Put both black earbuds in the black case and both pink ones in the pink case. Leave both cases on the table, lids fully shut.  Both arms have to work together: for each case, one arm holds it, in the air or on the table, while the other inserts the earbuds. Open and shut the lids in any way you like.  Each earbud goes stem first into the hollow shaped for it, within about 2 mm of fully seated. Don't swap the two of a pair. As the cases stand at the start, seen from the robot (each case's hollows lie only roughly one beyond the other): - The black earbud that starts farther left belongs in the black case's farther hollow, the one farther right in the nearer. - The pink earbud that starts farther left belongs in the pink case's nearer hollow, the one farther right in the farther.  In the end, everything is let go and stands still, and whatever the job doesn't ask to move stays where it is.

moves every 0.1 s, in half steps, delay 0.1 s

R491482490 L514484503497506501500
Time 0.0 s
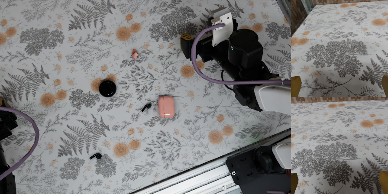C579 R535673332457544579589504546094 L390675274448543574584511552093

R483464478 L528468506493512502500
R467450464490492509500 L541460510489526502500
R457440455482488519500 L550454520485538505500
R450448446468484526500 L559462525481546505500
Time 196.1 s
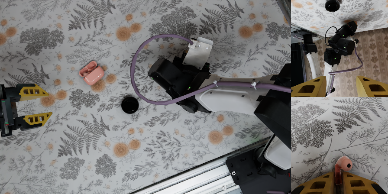C579 R534688319524558578596500470009 L448642273585546524478489597034

R501502498500500500495
R501502498500500500495
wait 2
R497482492500500500505 L502500501498502499500
R491464486501498498500 L504502500494504500500
R486454482508490486500 L507504498492506499500
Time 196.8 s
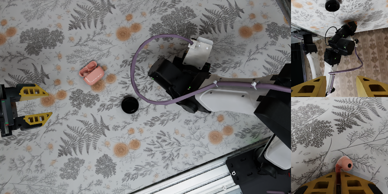C579 R533688318523559577596500471005 L448642273585546524478489597034

R482448476515482473500 L510504497492506499500
R483438478525478463500 L516508498490508498500
R488430482533476455500 L520514499488508498500
R494422483539478451500 L522516498486508497500
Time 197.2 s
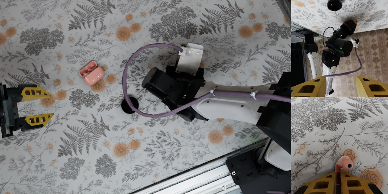C579 R527687313517560578598493483005 L449642272585547522480491597034

R496420481542478448500 L522520500484508496500
R495418479546478449500 L524522499482506495500
R492416476547478450500 L526524499481506495500
R487416473549480452500 L529526498480506496500
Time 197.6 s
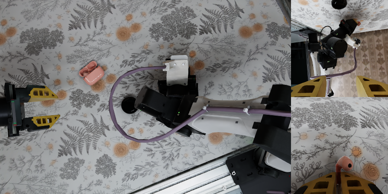C579 R523684306513549586595470503005 L453643271587547517484493599034

R480414473550480455500 L531530497480504496500
R479416470549480457500 L531534497480504496500
R480420469548480454500 L533536498480504496500
R479422466548480454500 L532536500482502497500
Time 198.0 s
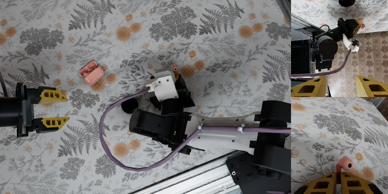C579 R516678300505537593586451515005 L458644270588547511488499599034

R478424463547482456500 L534538500484502496500
R477428461547482456500 L532538500484502496500
R477430459548482459500 L533534502486502497500
R479434460546484458500 L535530505486502497500
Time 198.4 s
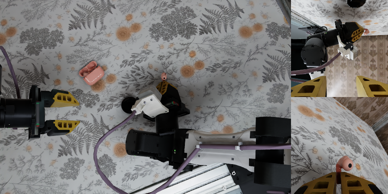C579 R510674293494527596573435523005 L463647268588547507490504599034

R477436459546484460500 L535530503486502497500
R474434458544486464500 L535530503487502495500
R476436456541488467500 L533532502487502495500
R476432456538490470500 L533530504487502495500
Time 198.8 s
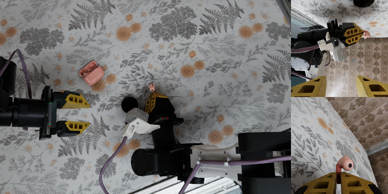C579 R502672285477515596546415524005 L468650267588547503493508599034

R478432457534490473500 L533528504487502495500
R488436463531492471500 L531528503485502494500
R498444471527494470500 L531530503485502494500
R500452472524494466500 L529532503485500494500
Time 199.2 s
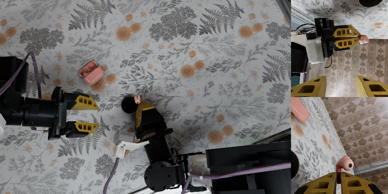C579 R495667278466506594528405517005 L472651267588547500495510599034

R496464471521490463500 L529530503486500492500
R493472469522486461500 L526528504486500492500
R492474471520484465500 L526524506486500492500
R497472480515490478500 L521522506488500493500
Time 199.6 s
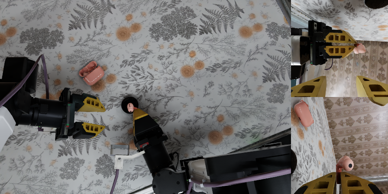C579 R491665272456505590502400506005 L476653266588548497496513599034

R498470482512490485500 L519522505488500491500
R501466486511490489500 L518520505488500491500
R503464486510490491500 L516520504487500490500
R504464489508492495500 L516520502487500490500
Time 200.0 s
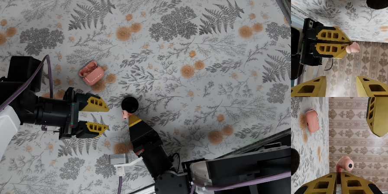C579 R489665270448505585491400501005 L477654267588548496497514599034

R502468488511490487500 L518518503487502490500
R502472488514486480500 L519518501488502491500
R505472491513490484500 L518516503488502491500
R507474494514488480500 L518514503488500491500
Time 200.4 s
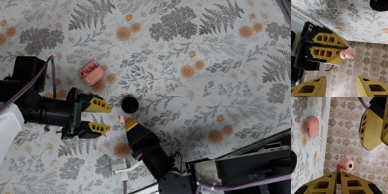C579 R487663267439507579480402494005 L478655266588547494498517599034

R508476497516486474500 L518514505488500491500
R512478502514490482500 L515514506488500491500
R512476507510498491500 L513512505490500492500
R512480509507504498500 L512512507490500492500
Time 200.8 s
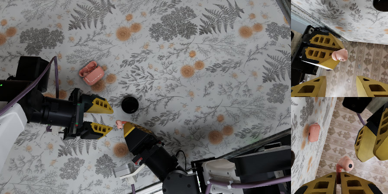C579 R486663265432510573471405486005 L479656266588547492499518598034

R516480513504510501500 L510508506492500493500
R518476515502512505500 L510508506492500493500
R519474518502514507500 L508506507494498493500
R516474515501512509500 L506500507498498495500
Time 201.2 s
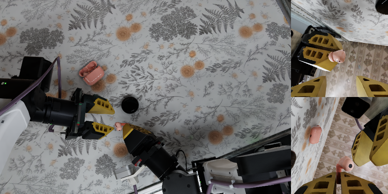C579 R486663264431511571468407484005 L480657266589545491499521598034

R516482515502512507500 L504496506
R513490511500510504500 L502498505
R508492507500506504500
R503490503500504506500
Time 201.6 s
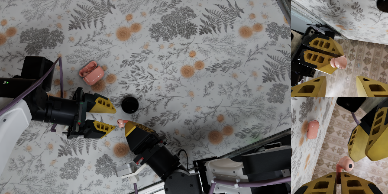C579 R488662266434510574468407484005 L480657266590543491499522598034

R499492502500502506500
R498494499
hold
hold
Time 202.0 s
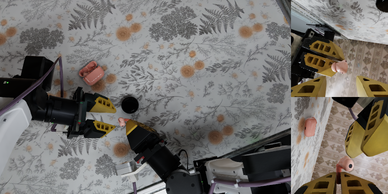C579 R488660266435508575471406485005 L480657267590543491499522598034

R498504499
R498504499
R498504499
R498506499
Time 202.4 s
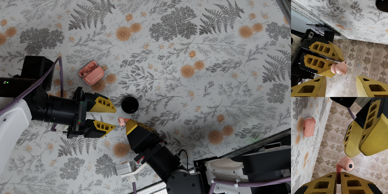C579 R488660266435508575471405485005 L480657267590543491499522598034

R498506499
R498506499
R498506499
R498504499 L508504497496502500500
R498504499 L513508494494502500500
R499504497 L517510494492502499500
R499504497 L513506494494502498500
R498504499 L512506496
L515506495494500498500
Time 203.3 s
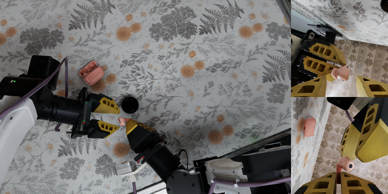C579 R488660266435508575471406485005 L483658266590543489501524597034

L517508494494500498500
L516508493494500498500
L509508493494498498500
L503508493494498498500
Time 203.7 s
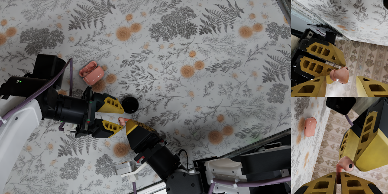C579 R488661266435508575471406485005 L485658267589543488501524597034

L501508492494498498500
L501506487494500498500
L501508487494500498500
L500506489494500498500
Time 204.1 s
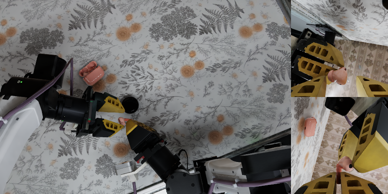C579 R488661266435508575471406485005 L485659267590543489501524597034

L500502494
L500500496
hold
hold
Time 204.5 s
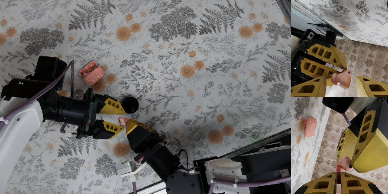C579 R488661266435508575471406485005 L485659266590542488501526596034

hold
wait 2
L500500500500500500495
L500500500500500500495
L500500500500500500490
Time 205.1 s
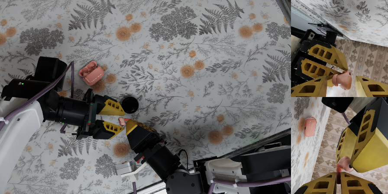C579 R488661266435508575471406485005 L485659266590542488501527596029

L500500500500500500490
L500500500500500500490
L500500500500500500490
L500500500500500500490
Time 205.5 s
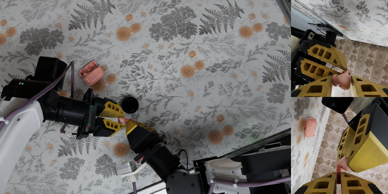C579 R488661266435508575471406485005 L485659266590542488501526596020

L500500500500500500495
L500500500500500500495
L498500499500500500495
L500500500500500500505
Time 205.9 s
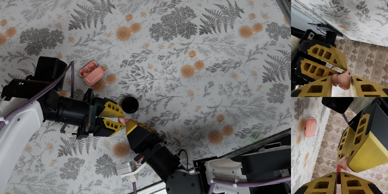C579 R488661266435508575471406485005 L485659266590542488501526596020

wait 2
R500500500500500500514
R500500500500500500511
R500500500500500500506
hold
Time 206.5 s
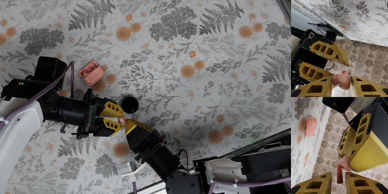C579 R488661266435508575470406485016 L485659266590542488501526596020

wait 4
R513496490
R524496482
R535494481492504505500 L477502504
R544494481483508511500 L456504509
R539492498471518519500 L434498515505504504500
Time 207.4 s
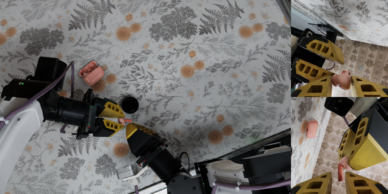C579 R489660263433509574471405486015 L484660265590541487501527596020

R532500510465524525500 L419486526514510508500
R524510522461528523500 L427478523529518513500
R512510524458530526500 L436480510535526520500
R504506529456530530500 L448486497538530523500
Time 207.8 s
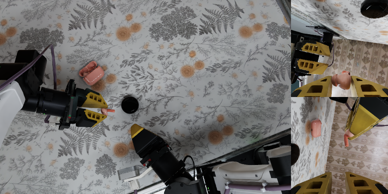C579 R491661263438516577480402505015 L473658272589544490503516599020

R503506536455530532500 L449490498541528527500
R501510541456530530510 L447492503543526527500
R497512540456528530510 L445490509545524528500
R490510537455526532515 L443480514550524530500
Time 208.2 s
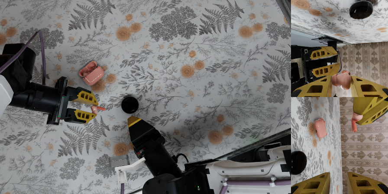C579 R488662269446525581496404527025 L468657273584553490514498599020

R484512535455524532509 L442474516552526531500
R482516536454524531516 L440466515554526532500
R479524537454522529511 L438458517556526533500
R477532538453522527517 L437452518555526534500
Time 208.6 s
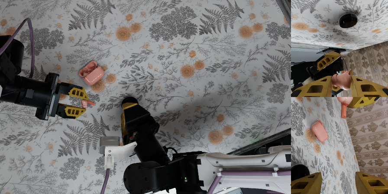C579 R484661276451533580516413546044 L462657276578563494525478594020

R477538538454522525512 L434450520555526536500
R475536537454522525517 L434450521555526536500
R473534537455522528511 L433450519554526538500
R472534534455522528514 L432446521553526540500
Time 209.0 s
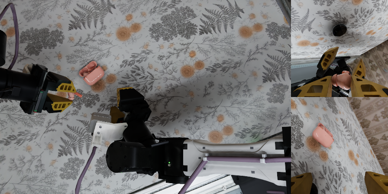C579 R479665283454544577532427561066 L454653280570572502537462584020

R472534534455522528509 L431444523555526541500
R470534533455522528511 L430440526554526543500
R472534532455522528506 L428440526554526543500
R473534530453522527505 L427438527554528544500
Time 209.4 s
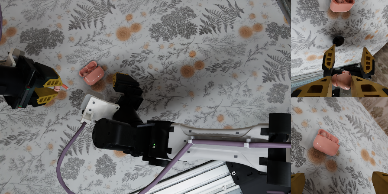C579 R473669290456554572548447570080 L447648284561579510552451570020

R475536527453522527500 L428436526552528544500
R475536525453522527500 L430434526551528546500
R477538521453522527500 L430434526551530546500
R478540517453522527500 L430436526548530547500
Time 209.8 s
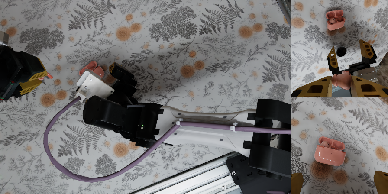C579 R469673296455562564561470573082 L440643289551584520567447552020

R482538514456522526500 L432438525547530546500
R487528506465518519500 L443450519537522538500
R490526503473514515500 L449456515533522536500
R493526502476512512500 L451458515531522536500
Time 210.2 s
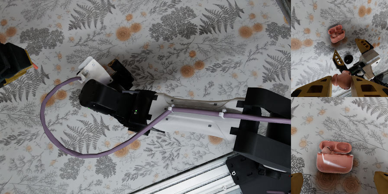C579 R467677298453568557569488572082 L435639292544586526578448536020

R492526503479512511500 L452454518531522536500
R495520507484510509500 L455458517527516530500
R497512503491508507500 L458464514525516529500
R497506501494506504500 L459470512523516528500
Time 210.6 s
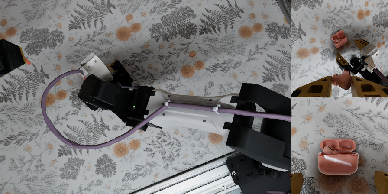C579 R466680298452570552572497570082 L432635293540586531585452523020

R497504501497506503500 L458470514524518531500
R499504502 L459466516525518529500
L459466516530522533500
L459468516536528535500
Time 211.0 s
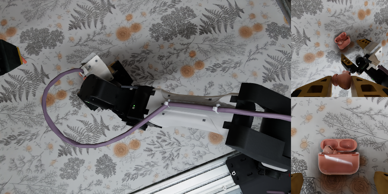C579 R466681298452571552573499569082 L431634294538587533590457510020

L463472513531520531500
L465472512527512525500
L466464515525504523500
L468460516524502520500
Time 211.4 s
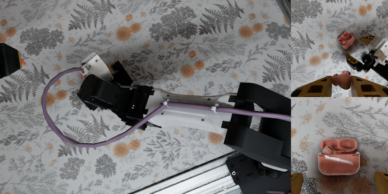C579 R465681298452571552573500568082 L430636294537587532592461501020

L469460514522500519500
L469460514522498519500
L474464511519498516500
L483472511515498512500
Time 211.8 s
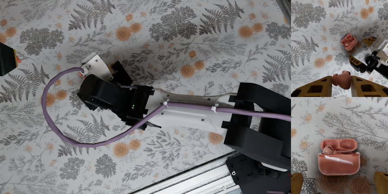C579 R465681298452571552573500568082 L428633295533587536594465498020

L490488509509500505500
L495500509
L498502506
L501502503
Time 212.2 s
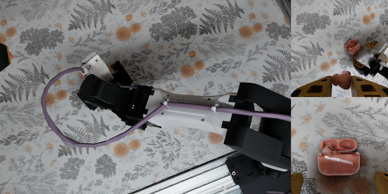C579 R465681299452571552574500568082 L426630296529586541595469497020

L502504501
L502504501
L502504501
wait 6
R493508506
R489516513
R485520516500498500500
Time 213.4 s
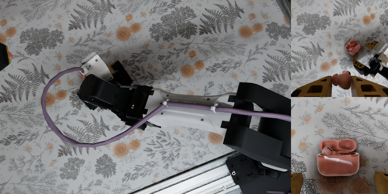C579 R465682299453571552574500568082 L426630296529586541595469497020

R487516516
R485508516500496504495
R480502514502496505495
R476500512502494507493
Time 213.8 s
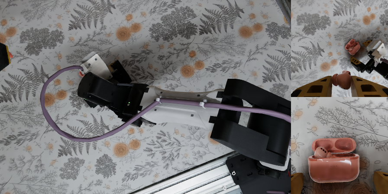C579 R465686301455572552575498566079 L426630296529586541595469497020

R476502512502494507500
R479504511502494507500
R482500508500494506500
R483496504500494506500
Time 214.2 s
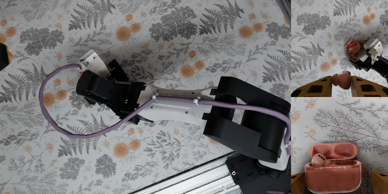C579 R464688303455572553575498566074 L426630296529586541595469497020

R485492501500494506500
R485492501500494506500
R486492499500494506500
R486492499500494506500
